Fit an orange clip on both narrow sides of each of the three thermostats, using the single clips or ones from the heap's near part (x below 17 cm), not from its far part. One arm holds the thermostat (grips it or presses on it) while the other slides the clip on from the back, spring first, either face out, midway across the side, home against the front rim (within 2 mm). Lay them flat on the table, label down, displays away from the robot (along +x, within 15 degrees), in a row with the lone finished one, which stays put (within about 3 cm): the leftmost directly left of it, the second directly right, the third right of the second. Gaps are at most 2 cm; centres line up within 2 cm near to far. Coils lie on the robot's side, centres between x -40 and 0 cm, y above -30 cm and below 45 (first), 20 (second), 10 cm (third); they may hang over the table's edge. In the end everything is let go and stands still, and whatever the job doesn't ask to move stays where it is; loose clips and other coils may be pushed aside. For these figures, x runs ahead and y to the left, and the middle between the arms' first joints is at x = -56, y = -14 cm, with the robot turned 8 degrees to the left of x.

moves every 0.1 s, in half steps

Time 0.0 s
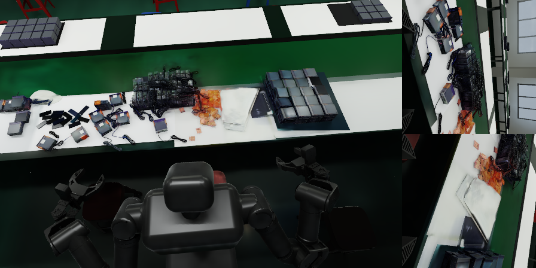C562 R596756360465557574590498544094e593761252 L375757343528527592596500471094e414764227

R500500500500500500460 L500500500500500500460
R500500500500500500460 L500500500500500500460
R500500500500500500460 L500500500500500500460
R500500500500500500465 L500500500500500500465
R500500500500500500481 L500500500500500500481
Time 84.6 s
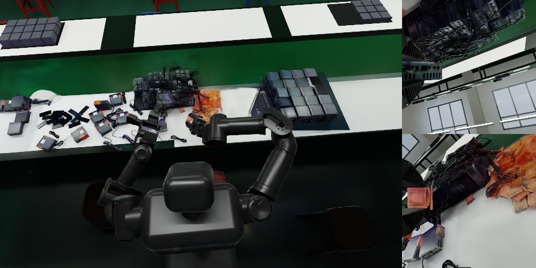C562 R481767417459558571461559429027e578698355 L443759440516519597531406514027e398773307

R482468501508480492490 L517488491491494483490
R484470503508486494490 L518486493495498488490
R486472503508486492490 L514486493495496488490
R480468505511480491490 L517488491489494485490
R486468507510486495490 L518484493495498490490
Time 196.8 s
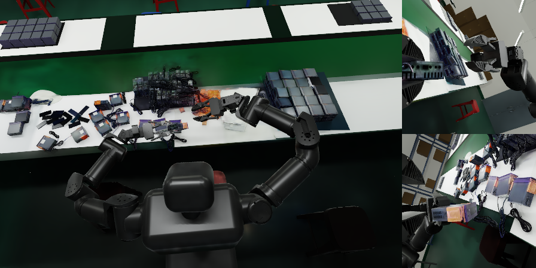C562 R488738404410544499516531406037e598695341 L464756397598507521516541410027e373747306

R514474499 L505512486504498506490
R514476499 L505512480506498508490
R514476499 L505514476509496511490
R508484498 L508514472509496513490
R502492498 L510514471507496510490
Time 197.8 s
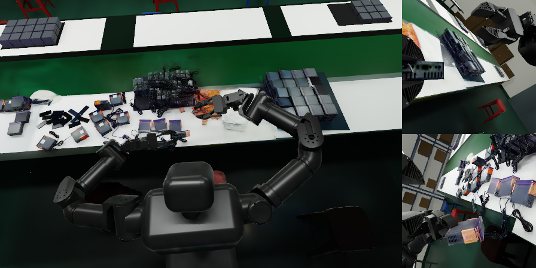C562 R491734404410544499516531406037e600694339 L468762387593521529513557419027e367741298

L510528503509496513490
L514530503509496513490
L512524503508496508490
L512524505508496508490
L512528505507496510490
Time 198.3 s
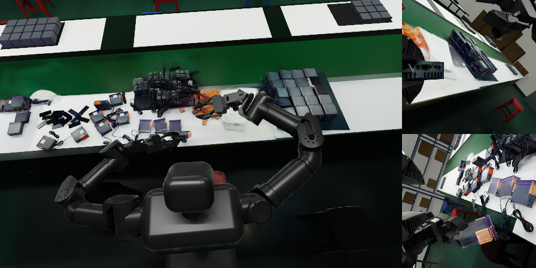C562 R491734404410544499516531406037e600694339 L471768389590527535510565425027e367742299

L514526505507496510490
L514526505507496510490
L514526505508498508490
L512526507510498509490
L510528509509496511490
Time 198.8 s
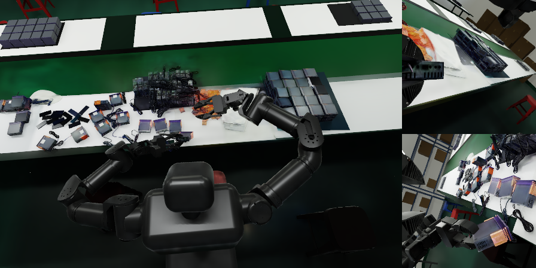C562 R491734404410544499517531406037e600694339 L474774390586532539505572431027e369744300

L512526507507496510490
L514524509507496510490
L511524515508496508490
L509522517508496508490
L505520514506496506490
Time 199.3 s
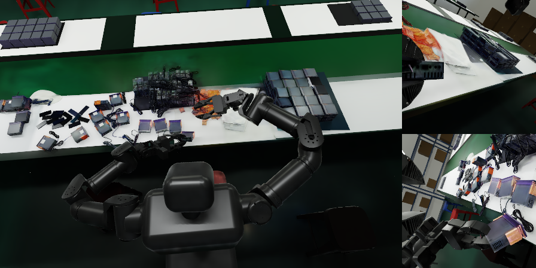C562 R491734404410544499517531406037e600694339 L477780393582536544501576436027e371747302

L501516518504498504490
L499518524504498504490
L499516526504498504490
L499516526504498504490
L499516526
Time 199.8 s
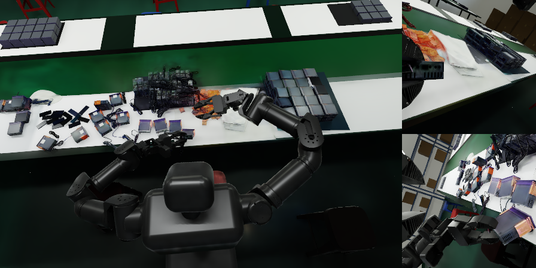C562 R491734404410544499517531406037e600694339 L477783399581537546500578438027e373750305

L499516526502498504490
L499516526504498504490
L496516528
L496518528502498504490
L498518530504498506490
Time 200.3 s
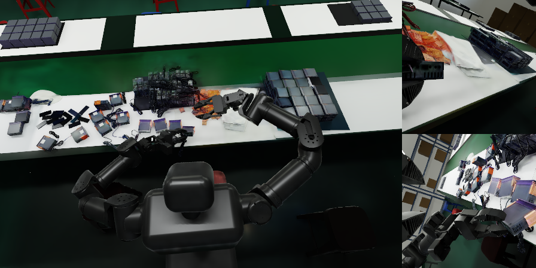C562 R491734404410544499517531406037e600694339 L477787405579538548498580440027e377752309

L498516528504498504490
L497516526
L497516526502498504490
L499516526504498506490
L499518526
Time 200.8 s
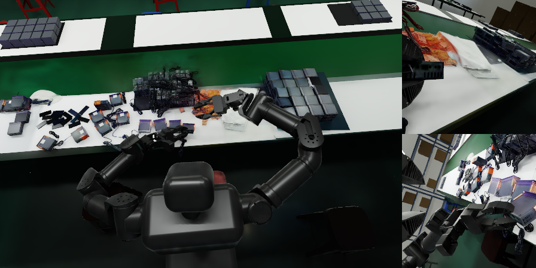C562 R491734404410544499517531406037e600694339 L478790411578539549497581442027e380754313

L497520526
L497520526
L499520524
L499520524
L497520524
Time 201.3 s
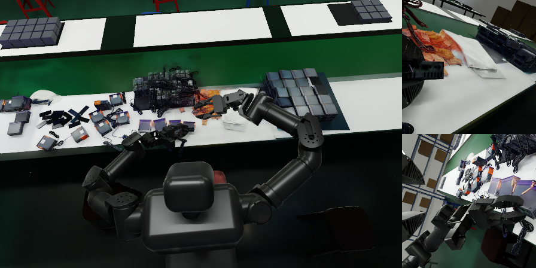C562 R491734404410544499517531407037e600694339 L478794416578539549496581442027e384755317

L496516528
L498514530
L498512530
L497510522
L497508516
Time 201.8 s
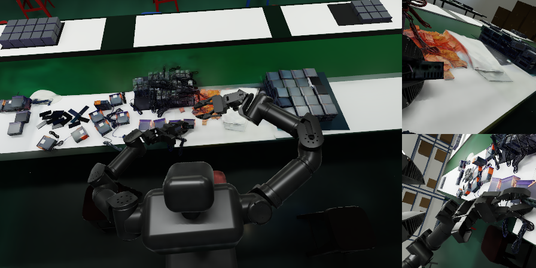C562 R491734404410544499517531407037e600694339 L478796423578539550497581442027e389756321

L497506514
L497506510
L498506508
L496508500498500502523
L494508494496500502523
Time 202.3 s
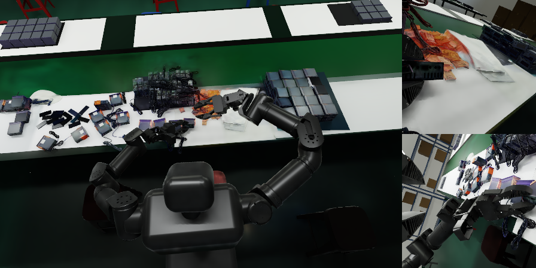C562 R491734404410544499517531407037e600694339 L478797424578539549496581442029e390756323

L491510487494498502521
L489516483492498504509
L489518479492500502500
L489516479494500502500
L489516477494500504500
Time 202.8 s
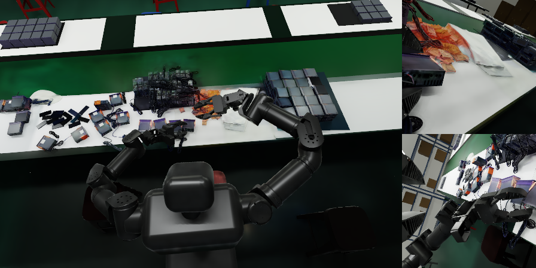C562 R491734404410544499517531407037e600694339 L477798421577542547496578438050e388756320

L489512477494500504500
L489502477496498506500
L489492479495498510500
L491484479495500510500
L495490490498500506500
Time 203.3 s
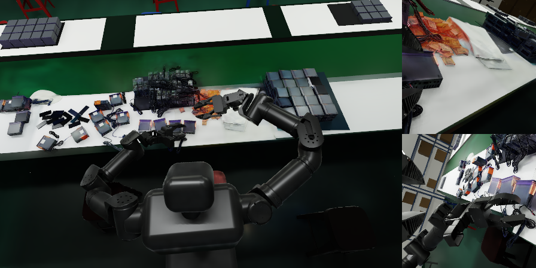C562 R491734404410544499517531407037e600694339 L475797415575549546491575434050e382753317

L494488494498498506500
L491484489496498508500
L491476489496500508500
L490476491495500510500
L490476491497498510500
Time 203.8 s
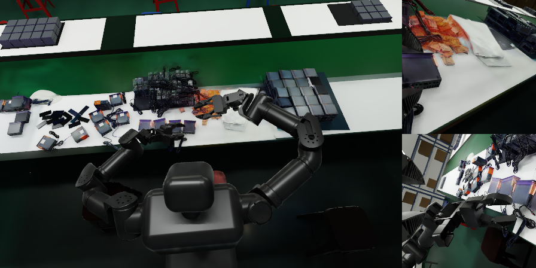C562 R491734404410544499517531407037e600694339 L473791412571555544487572431050e380750316

L494482494500498506500
L494484496
L490480495498500504500
L486476497
L488474497500498504500
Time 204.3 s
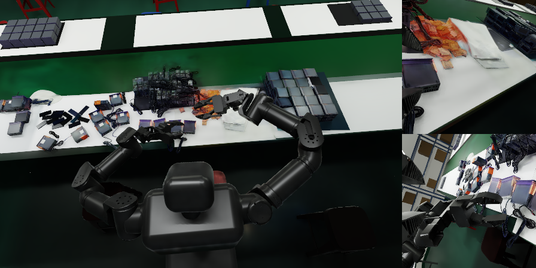C562 R491734404410544499517531407037e600694339 L472785411569558543485571431050e377747316

L488478495
L492474496498500504500
L488476497498498506500
L492484500
L492486498500500502510
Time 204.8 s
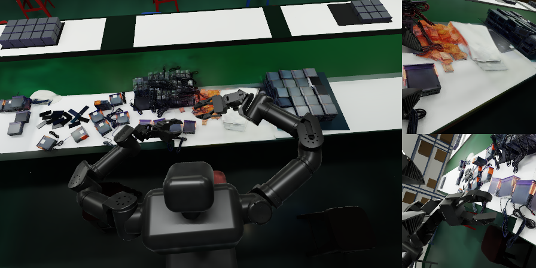C562 R491734404410544499517531407037e600694339 L471779410568560543483570430051e375744315

L490482495498500504510
L488476497500498504507
L492478498
L490482497
L490484499500498504500
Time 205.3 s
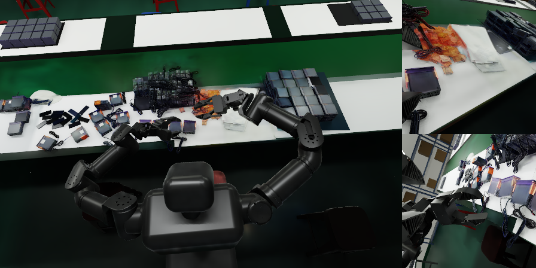C562 R491734404410544499517531407037e600694339 L470773408567561543482569430059e374742315

L490486499
L494486500
L492490500498500502500
L492492500
L492494502
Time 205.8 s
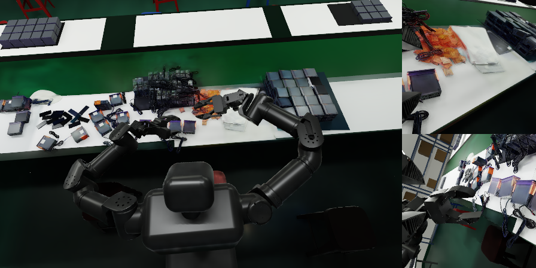C562 R491734404410544499517531407037e600694339 L469769408566562542481568430059e373740315

L492496500500498502500
L494494500
L494494500
L494496500500498504500
L492498500
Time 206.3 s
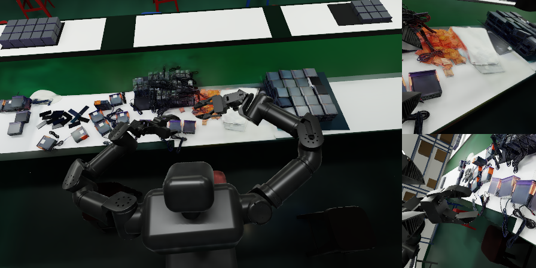C562 R491734404410544499517531407037e600694339 L468767407565563543481568429059e373739315

L494496502
L492498502
L494498502
L494500500
L494498500
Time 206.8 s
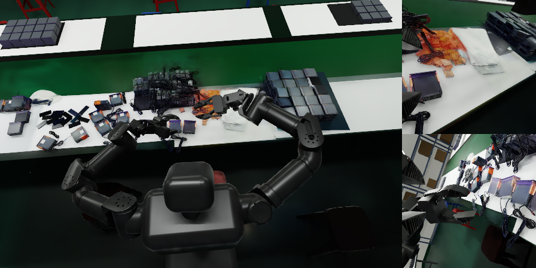C562 R491734404410544499517531407037e600694339 L468765407565563543480568430059e373738315

L494498502
L494498502
L494498500
L494498500498498502500
L494498502
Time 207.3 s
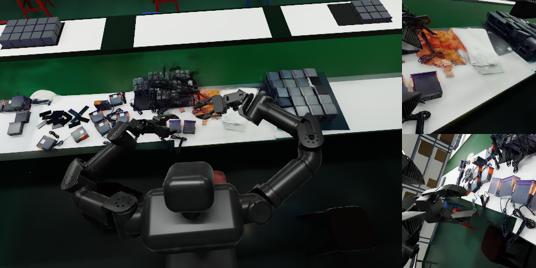C562 R491734404410544499517531407037e600694339 L467764407564563543480568429059e372737315

L494498502
L496502502
L496504502
L494504502
L494504502
L496504502
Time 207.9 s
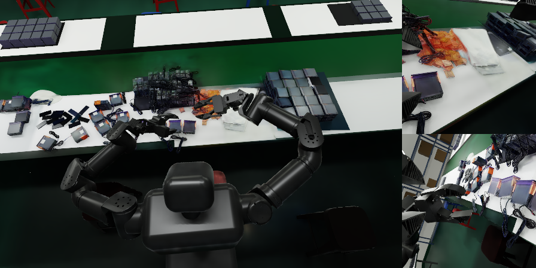C562 R491734404410544499517531407037e600694339 L467764407564564543480568429059e372737315

L498504502
hold
hold
hold
hold
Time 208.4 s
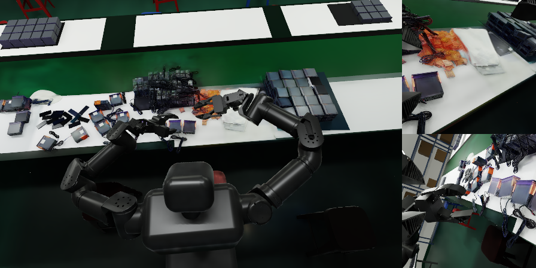C562 R491734404410544499517531407037e600694339 L467764407564564543480568429059e372737315

hold
hold
hold
hold
hold
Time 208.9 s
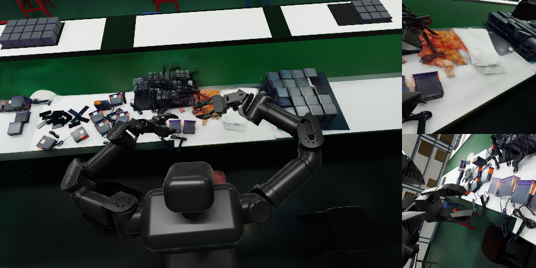C562 R491734404410544499517531407037e600694339 L467764407564564543480568429059e372737315

hold
hold
hold
hold
hold
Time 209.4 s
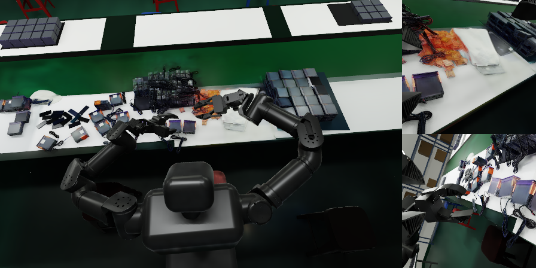C562 R491734404410544499517531407037e600694339 L467764407564564543480568429059e372737315

done
